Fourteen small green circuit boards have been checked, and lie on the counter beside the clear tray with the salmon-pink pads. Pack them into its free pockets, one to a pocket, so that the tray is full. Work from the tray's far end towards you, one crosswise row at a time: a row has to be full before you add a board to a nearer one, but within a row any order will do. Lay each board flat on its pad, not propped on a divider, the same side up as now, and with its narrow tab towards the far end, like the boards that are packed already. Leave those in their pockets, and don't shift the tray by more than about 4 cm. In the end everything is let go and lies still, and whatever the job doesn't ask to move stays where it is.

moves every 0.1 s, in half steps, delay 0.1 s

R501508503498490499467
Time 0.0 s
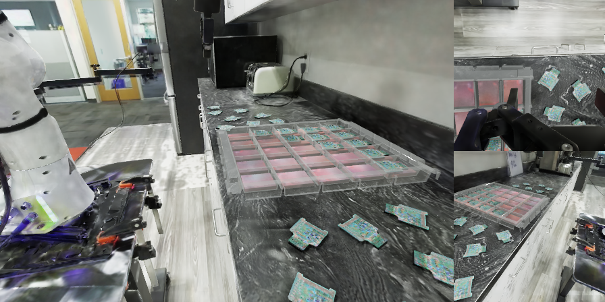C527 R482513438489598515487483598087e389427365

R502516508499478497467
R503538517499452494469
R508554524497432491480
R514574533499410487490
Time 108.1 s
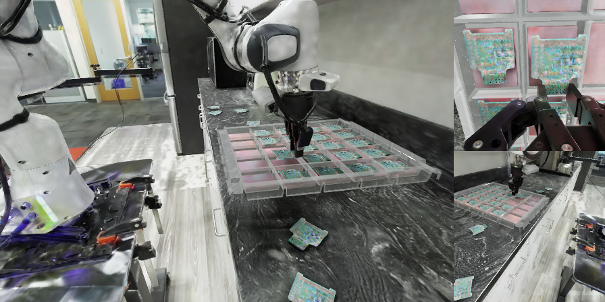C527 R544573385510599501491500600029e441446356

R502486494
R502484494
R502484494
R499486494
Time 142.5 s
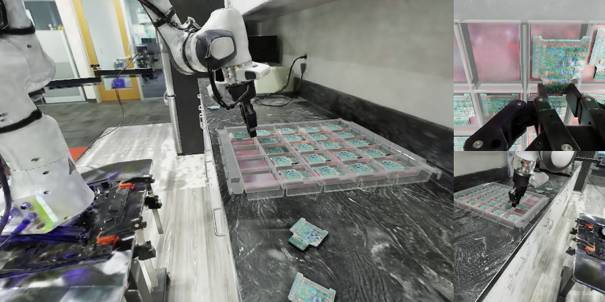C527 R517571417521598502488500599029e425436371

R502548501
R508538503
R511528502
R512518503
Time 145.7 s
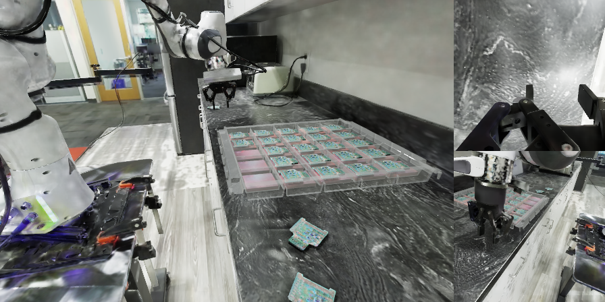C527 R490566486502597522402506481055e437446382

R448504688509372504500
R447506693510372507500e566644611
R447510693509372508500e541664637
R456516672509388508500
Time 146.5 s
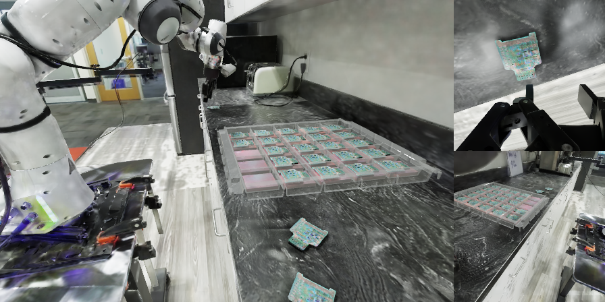C527 R472570532478597512475506403055e447481413

R504518553507466507500
R507508533506478506500
R509500523507486504500
R510494514507490504500
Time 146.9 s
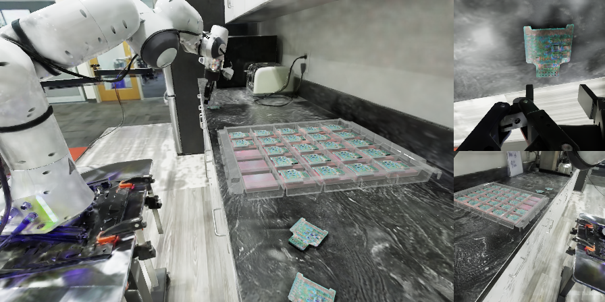C527 R471574539475596509489506401055e442493422

R507490507505492503500
R505488503505492503500
R502488504505492503500
R499490504505494503500
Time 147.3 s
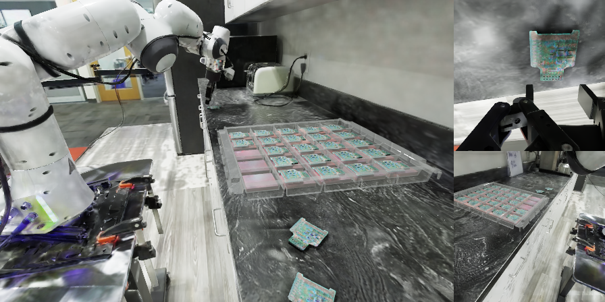C527 R473574539474596509491507401055e441496424

R495492504
R492496502
R492498502
R494500501
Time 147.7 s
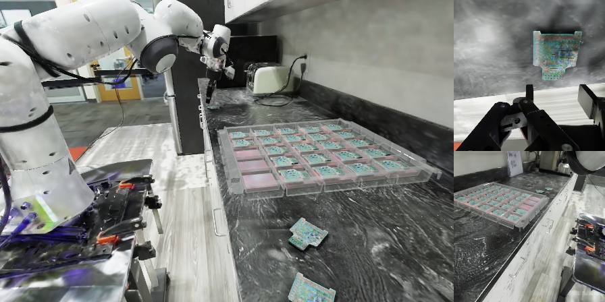C527 R473573540474596510493509401055e441496424

hold
hold
hold
hold
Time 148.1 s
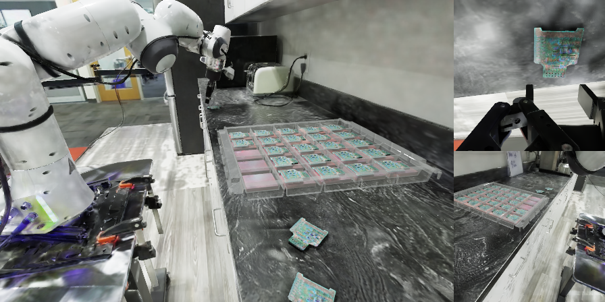C527 R472573540473596510493509401055e441497424

hold
R502520501
R502540504
R502548504
R504550508
R506534509
R506520509
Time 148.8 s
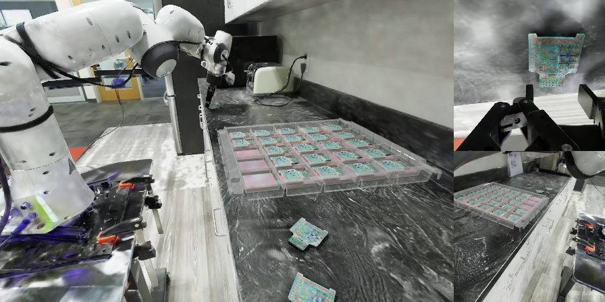C527 R472579539471595509493508401055e441499424

R506508509502502494500
R506504506502502494500
R506504506500500493500
R504504505500500493500
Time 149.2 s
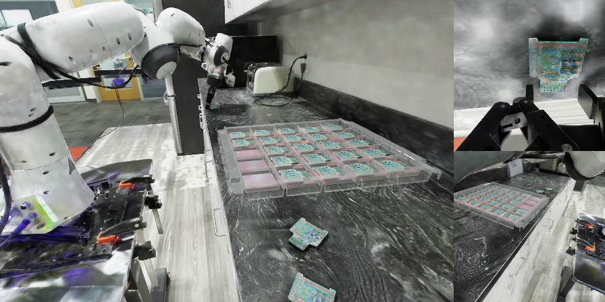C527 R472580539470595510492508401055e441501424

R504506505500500493500
R504506505500500493500
R503506502500500493500
R504506501499500494500
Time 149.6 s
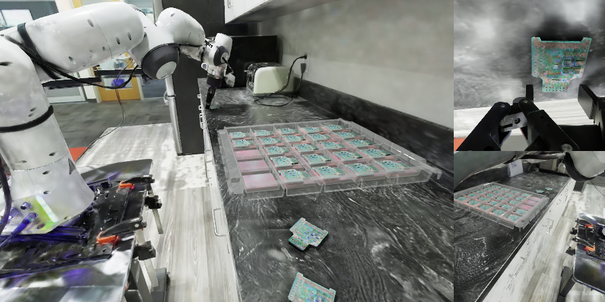C527 R472581540471595511492509401055e441501424

R505502496498500496460
R505500496498502496460
R503500495498502496460
R503500495497502498460
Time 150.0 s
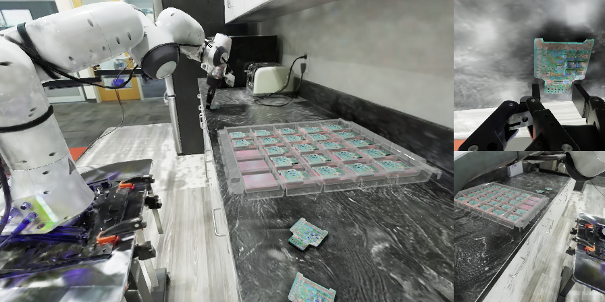C527 R472581540472595511493510401037e441500425

R501502496497502498467
R501500496498502499471
R501476496498502499471
R501450496497500501471
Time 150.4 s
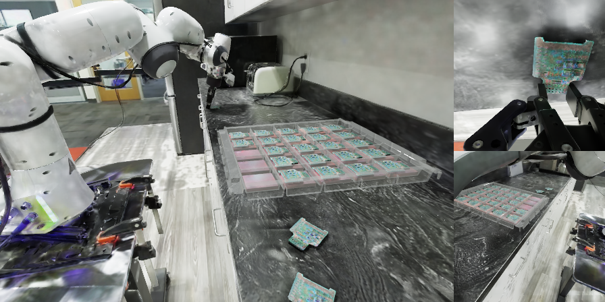C527 R472580540473596511492509401029e441500424

R505430477499510502490
R511414462499520502490e536404442
R520422427498540503490
R512442427499536504490
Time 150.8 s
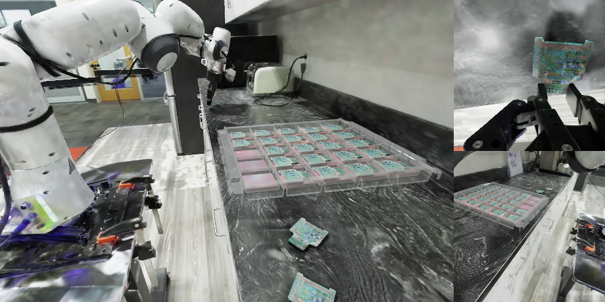C527 R475574539476596512486509401029e443494421

R513456393498550506490
R515470361500570507490
R520476331500590507490
R515484299496600509490
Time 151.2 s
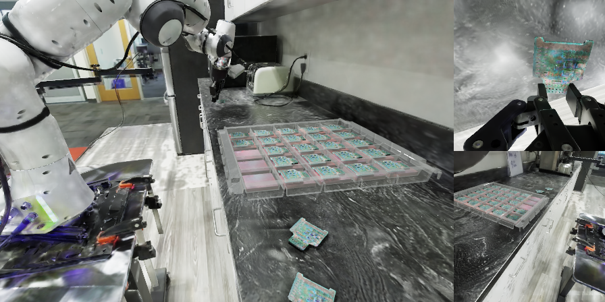C527 R489566526484596525450514414029e450475403

R484508274491602513490
R449536265487600516490
R430554267486600517490
R436552274487602516490
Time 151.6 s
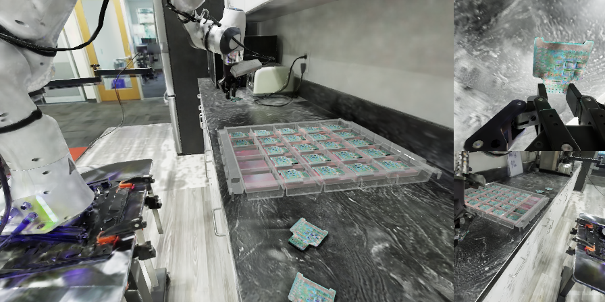C527 R501563497496595532411512455029e447456383

R463530284491606511490
R504492301496610502490
R531466315497610498490
R541456326499610494490
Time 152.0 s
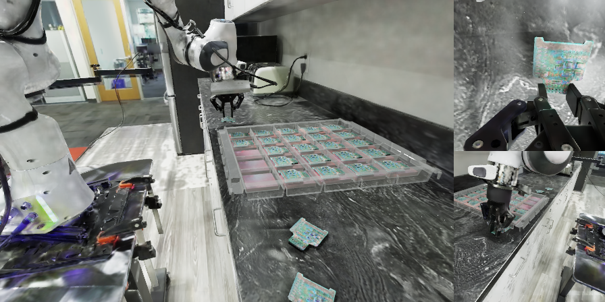C527 R500572463506596527401504510029e436443374

R543456337501608496490
R541460343502608497490
R542464348502608497490
R544468357503608495490
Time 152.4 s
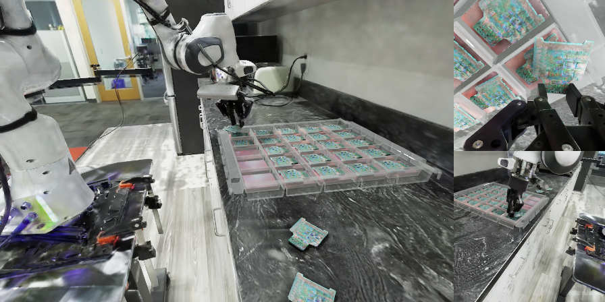C527 R509570431520596517424505565029e424436371

R546472360503606495490
R544482378503596495490
R543490392504586498490
R536500428504566498490
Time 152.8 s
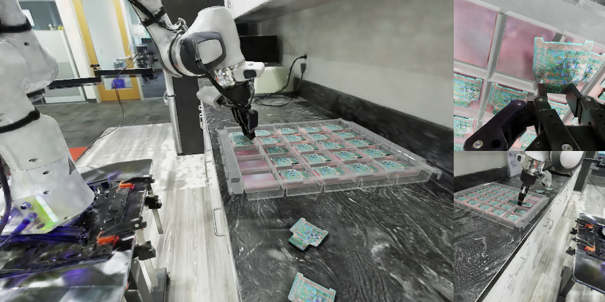C527 R516570408527596505464505593029e420433369

R530506458502548497490
R519502496501524498490
R513500523501508498490
R512498537
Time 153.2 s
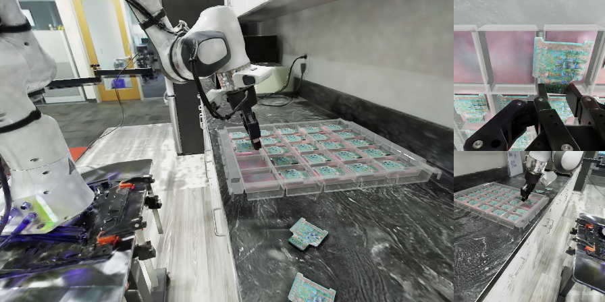C527 R518571394528596498492504600029e420433367

R512498539
R514498538498494499490
R515498536498494499490
R515498532
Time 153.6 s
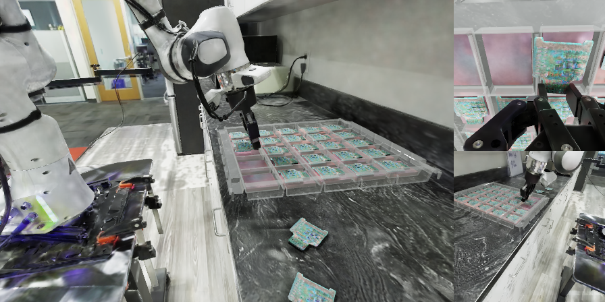C527 R518571396528596498492504600029e420433367

R515498522
R511500509
R506502502
hold
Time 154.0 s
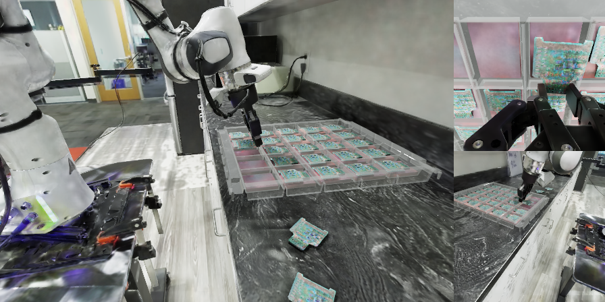C527 R520570400529596499490504599029e422434368

hold
R497498498
R497498498
R497498498
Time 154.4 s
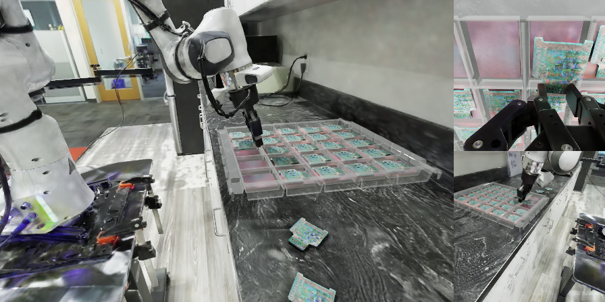C527 R520571400528596498490505599029e422434368

R498498496
R498496496
R498496496
R498498499
R498498499
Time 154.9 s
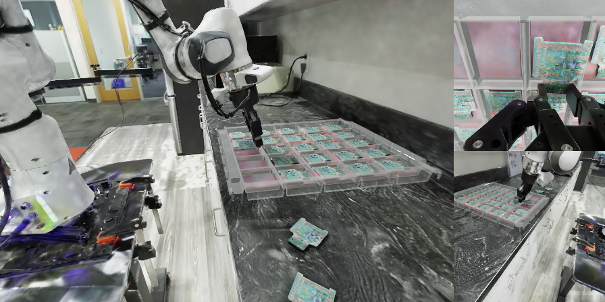C527 R520571399528596498491505599029e422434368

hold
R497500501494496498490
R496504499487492498490
R496516499488492500490
R497526501493496500490
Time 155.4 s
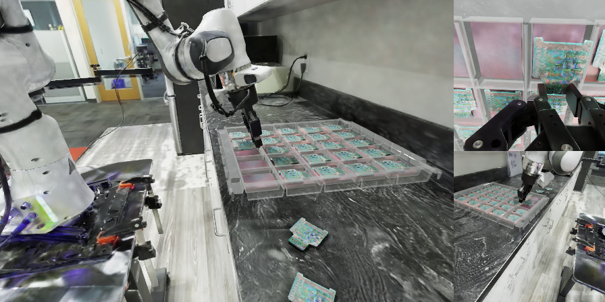C527 R519572399529596495487509599029e423434368

R502532501
R502538501
R504532505
R506524509
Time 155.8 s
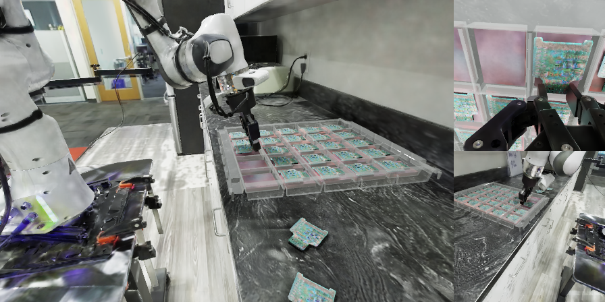C527 R518574398528596493487511599029e423435369

R509514511
R511510512
R512508510
R511510509
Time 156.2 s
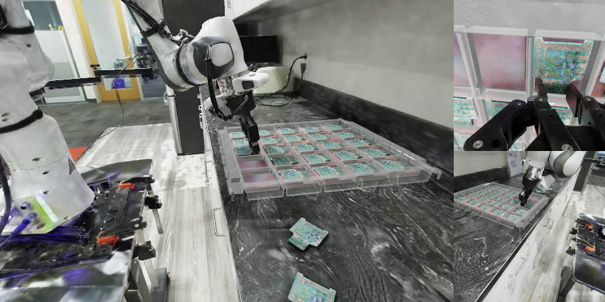C527 R518575398528596493487511599029e425436369

R509510508
R506508506
R504504505500500500514
R502500501500500500507
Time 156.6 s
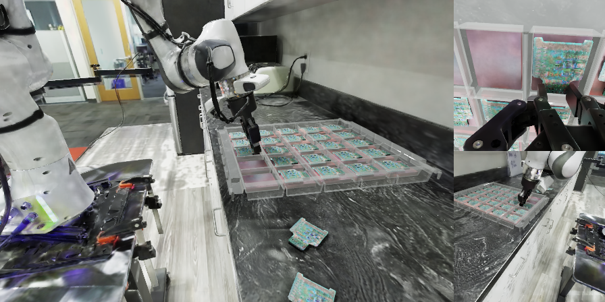C527 R519577399529596494487510599029e426436370

R500498500500500500507
R498496499
R497478498
R497458498
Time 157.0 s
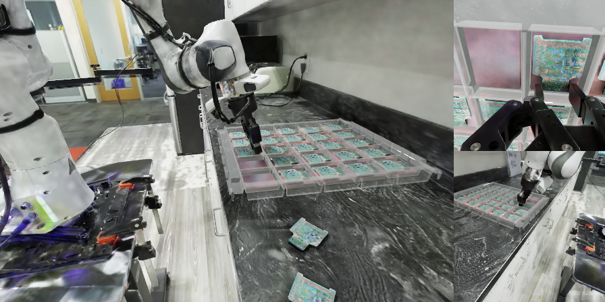C527 R520577399529596494487510599036e426436370

R497444498
R492436497
R489442481498508503519
R487454465497518505519
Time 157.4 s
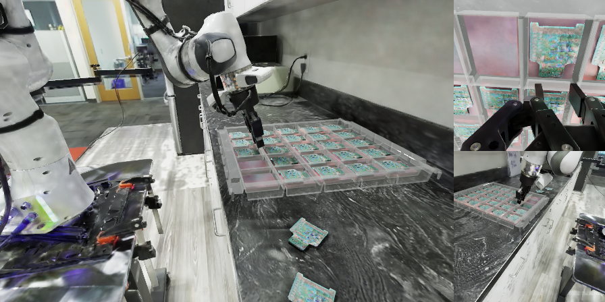C527 R521571401530595495489509599037e423435369

R488470435499542509517
R489482411501566510507
R493488387503590509500
R495490372506606509500
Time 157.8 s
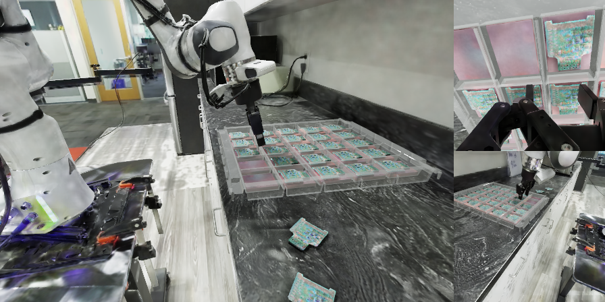C527 R521568392526596488511509599055e420434368

R497490366507614507500
R497490366509618508500
R498494369510620507500
R500498373511620505500
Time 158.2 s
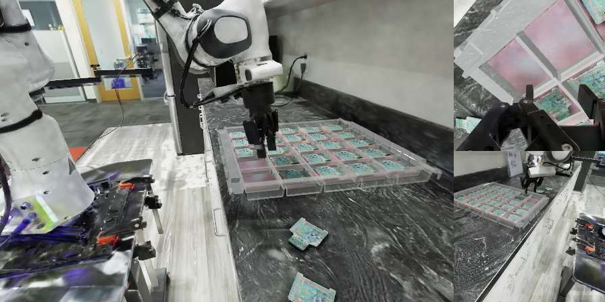C527 R522567371514597480563507577055e421434365

R502502377512620503500
R504506378512620503500
R505508379513622502500
R505508379513622502500
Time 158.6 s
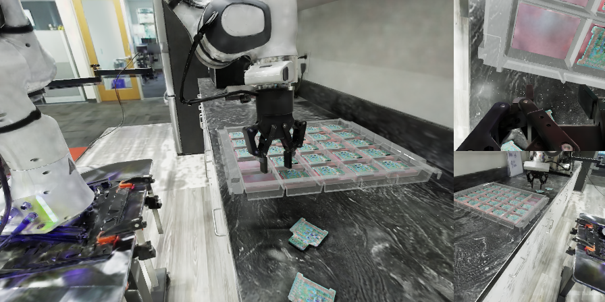C527 R523566350503598480597503526055e424435362

R507510380513622499500
R508512383513620499500
R507522395511612498500
R508530407511602498500
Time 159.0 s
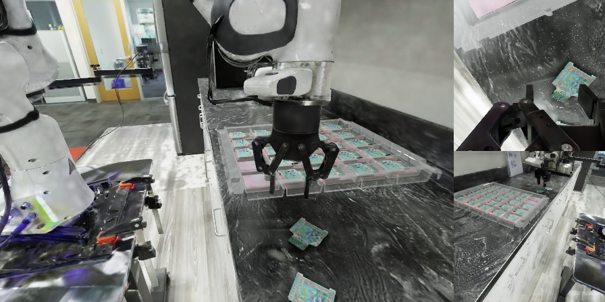C527 R525567327495599487591499458055e430438358

R508540433508580498500
R505546456507560500500
R504536483508536503500
R503524502506520502500
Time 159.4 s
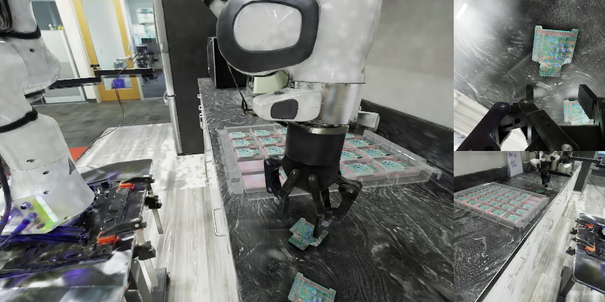C527 R525572316493599490571498429055e435441355

R503510509507510500500
R501504513507506500500
R500500514507504500500
R498500513507504500500
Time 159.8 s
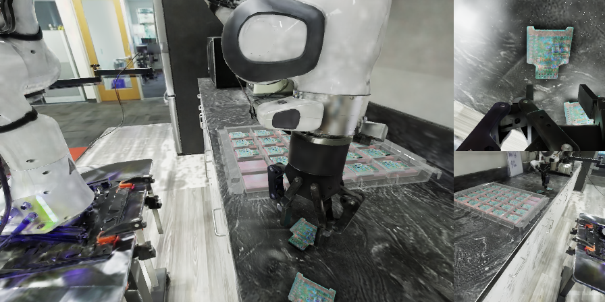C527 R526573315493599491568498427055e437443355

R498502511506502502500
R496502509
R496500507
hold
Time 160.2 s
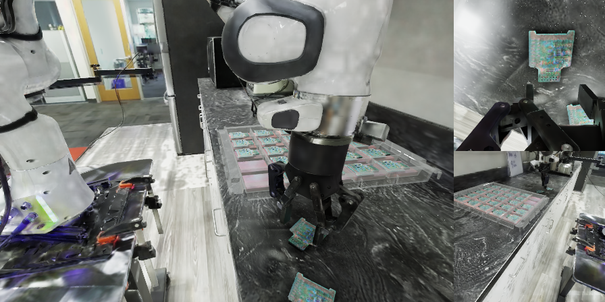C527 R526573317492599493567500426055e437443355

hold
hold
hold
hold
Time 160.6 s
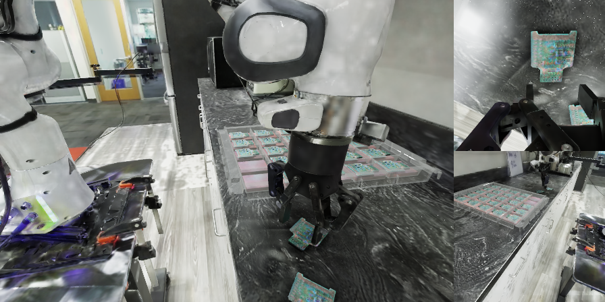C527 R526573317492599493567500426055e437443355

hold
hold
R503524499
R503546499
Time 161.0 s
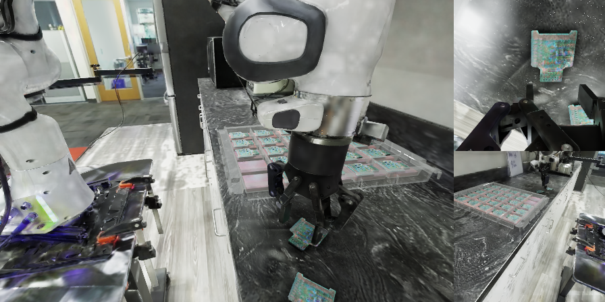C527 R526573317492599493568501426055e437443355

R503556499
R507558497
R508542496
R509524494
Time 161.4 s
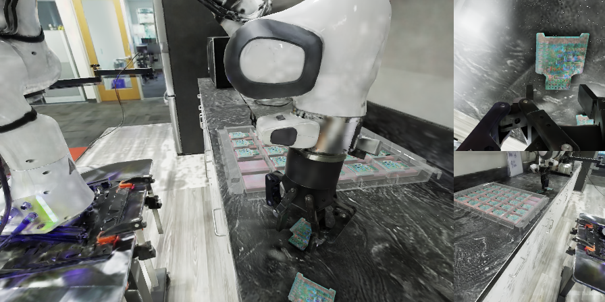C527 R525581318490599494567503426055e440445355

R511510495
R511502495
R509500497
R507502497
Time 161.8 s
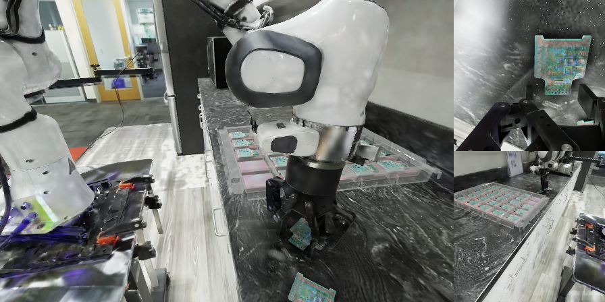C527 R525581317491599494567502426055e442446355

hold
R498504499
R497504501500500500460
R497502501500500500460
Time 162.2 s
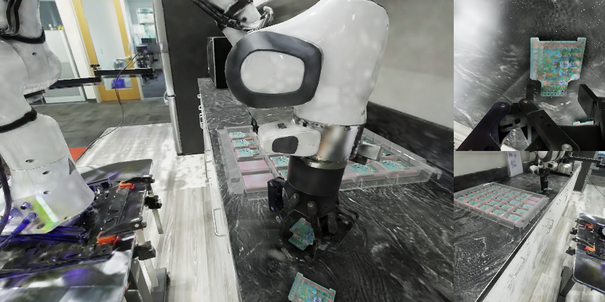C527 R526582317492599493568501426053e442446354

R497500501500500500460
R496498502500500500460
R492500504502500501467
R491500503502500501471
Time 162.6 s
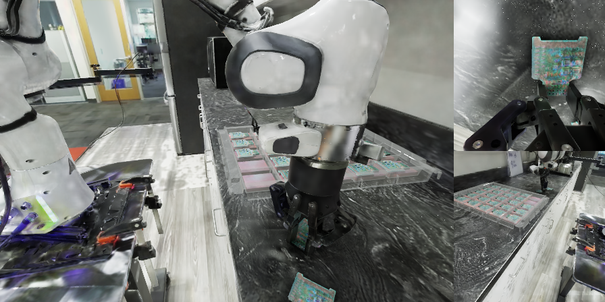C527 R527581317493599493568500426029e442446354

R491474503502500501471
R491446503499500502471
R491424511499490502490
R492404516499478502490
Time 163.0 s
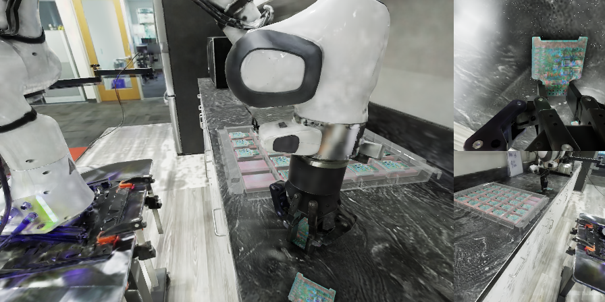C527 R527580317493600494568500427029e441446355

R489410531499454502490
R486426543499434502490
R480452559496412502490
R478470569496396502490
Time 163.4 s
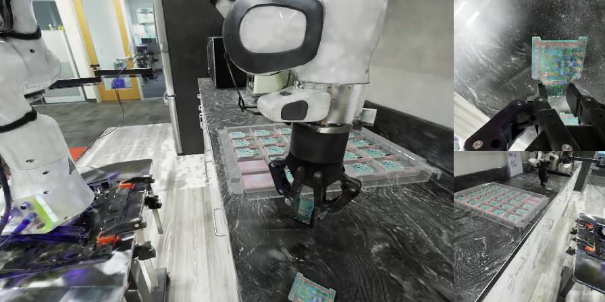C527 R528569322495600493586501449029e434441356

R480480573494388501490
R483484573496384499490
R484484571497382498490
R485482569497380498490
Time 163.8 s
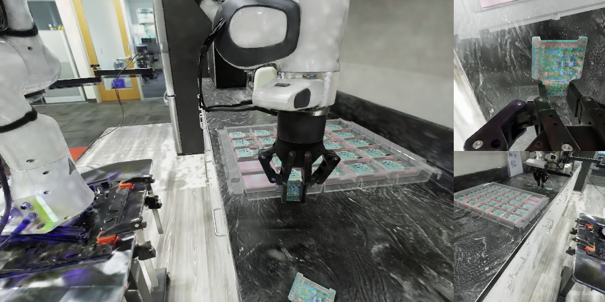C527 R526569333499600491600501498029e430438357

R487482568495380497490
R488480566495380497490
R487480563495380497490
R488482562496380495490
